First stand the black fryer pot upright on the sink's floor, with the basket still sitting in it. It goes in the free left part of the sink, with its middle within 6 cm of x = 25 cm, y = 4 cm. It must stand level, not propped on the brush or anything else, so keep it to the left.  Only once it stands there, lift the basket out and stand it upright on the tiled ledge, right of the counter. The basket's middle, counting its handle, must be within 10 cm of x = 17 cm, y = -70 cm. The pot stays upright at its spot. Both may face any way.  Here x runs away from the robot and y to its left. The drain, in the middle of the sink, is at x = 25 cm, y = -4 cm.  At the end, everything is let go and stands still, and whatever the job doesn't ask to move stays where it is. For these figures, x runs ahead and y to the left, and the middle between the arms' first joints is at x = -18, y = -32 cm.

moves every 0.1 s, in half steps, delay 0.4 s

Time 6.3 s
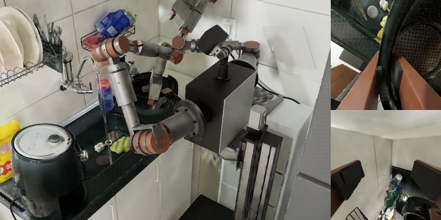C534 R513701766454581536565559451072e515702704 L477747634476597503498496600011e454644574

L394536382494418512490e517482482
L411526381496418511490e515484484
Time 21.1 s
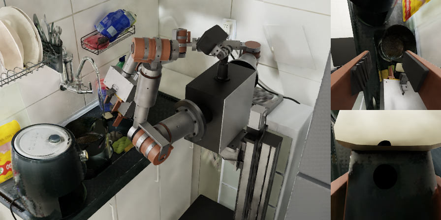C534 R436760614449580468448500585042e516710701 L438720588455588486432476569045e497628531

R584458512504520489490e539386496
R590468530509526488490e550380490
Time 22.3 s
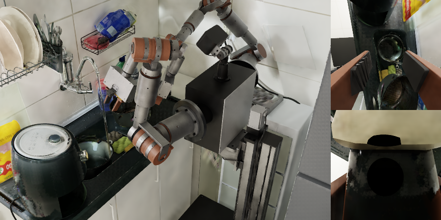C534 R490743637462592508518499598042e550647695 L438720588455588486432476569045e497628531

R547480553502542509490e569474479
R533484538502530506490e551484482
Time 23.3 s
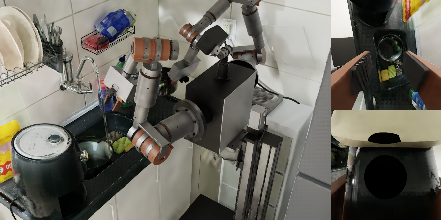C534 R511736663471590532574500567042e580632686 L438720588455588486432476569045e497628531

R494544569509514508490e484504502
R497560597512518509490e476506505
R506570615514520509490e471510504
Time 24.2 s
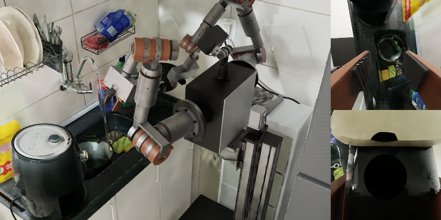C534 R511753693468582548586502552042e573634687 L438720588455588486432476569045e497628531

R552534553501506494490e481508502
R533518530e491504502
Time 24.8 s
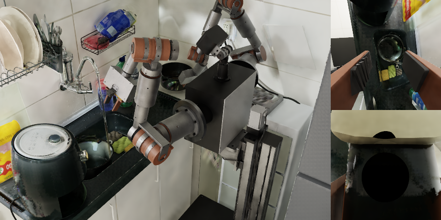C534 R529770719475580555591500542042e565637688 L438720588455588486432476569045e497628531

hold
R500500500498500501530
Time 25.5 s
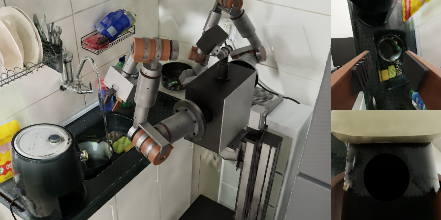C534 R529771720475580555591500542060e565637688 L438720588455588486432476569045e497628531

R497452490
R497406480
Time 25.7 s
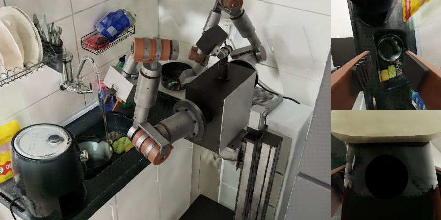C534 R529771720475580555591500541071e565637688 L438720588455588486432476569045e497628531

R491390472e599460586
R491388472e590474577
R493438480
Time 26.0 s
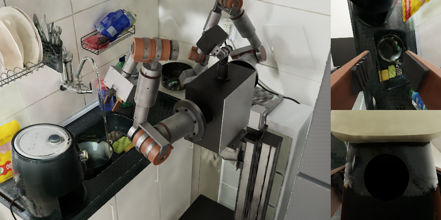C534 R529769720475580555591499542071e567636689 L438720588455588486432476569045e497628531

R495484494
hold
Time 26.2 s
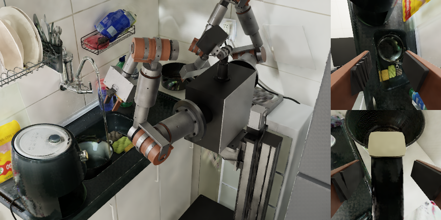C534 R529758718476579556591498542071e577632696 L438720588455588486432476569045e497628531

hold
hold
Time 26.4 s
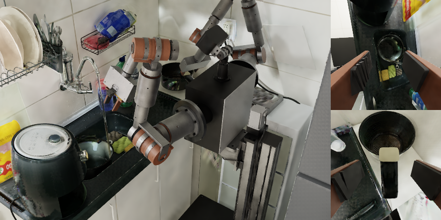C534 R528748715475580555591500542071e584629703 L438720588455588486432476569045e497628531

hold
hold
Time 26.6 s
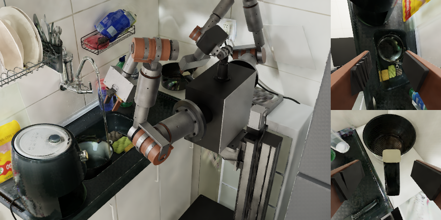C534 R528747715474580555591501542071e586629703 L438720588455588486432476569045e497628531

hold
hold
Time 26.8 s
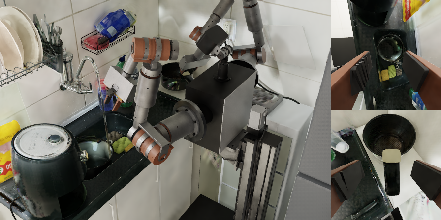C534 R528747715474580555591501542071e586629703 L438720588455588486432476569045e497628531

hold
hold
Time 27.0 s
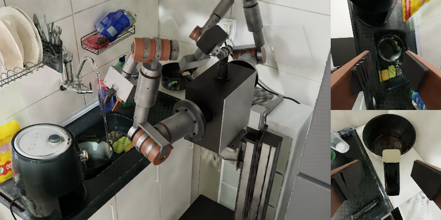C534 R528747715474580555591501542071e586629703 L438720588455588486432476569045e497628531

hold
hold
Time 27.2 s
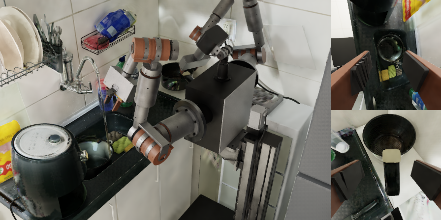C534 R528747715474580555591501542071e586629703 L438720588455588486432476569045e497628531

hold
hold
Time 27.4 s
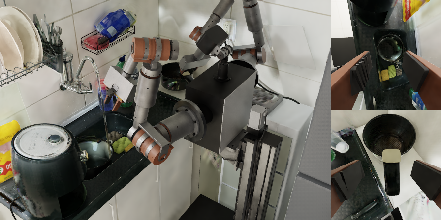C534 R528747715474580555591501542071e586629703 L438720588455588486432476569045e497628531

done
